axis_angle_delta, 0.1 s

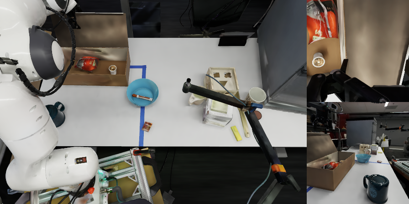R 729 -128 309, 26 -20 -94, 91 -28 31, 89. Camera -167 -259 1012, 43 -13 -89, -28 -96 0

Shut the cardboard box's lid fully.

position: 5.0 -1.3 -1.1; rotation: 0.90 0.40 0.17 0.7
